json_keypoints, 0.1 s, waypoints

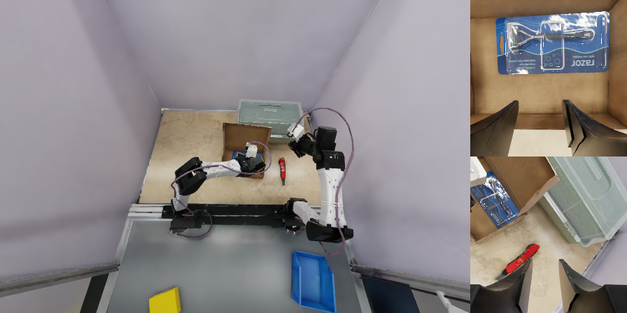R 265 -268 310, 71 41 -58, 68 -63 38, 36. L 254 -51 79, 68 -4 -73, -13 -99 -7, 60. Camera -160 20 978, 47 -1 -88, 0 -100 2
{"right": {"points": [180.0, -316.9, 379.7, 245.9, -250.4, 299.6, 283.5, -285.5, 320.7]}, "left": {"points": [172.3, -46.7, 166.0, 249.0, -91.0, 75.6, 259.7, -11.6, 81.4]}}

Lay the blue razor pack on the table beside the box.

{"right": {"points": [180.0, -316.9, 379.7, 245.7, -250.2, 299.5, 283.7, -285.7, 320.8]}, "left": {"points": [177.1, -61.0, 177.2, 260.1, -110.7, 95.4, 269.2, -30.1, 95.9]}}
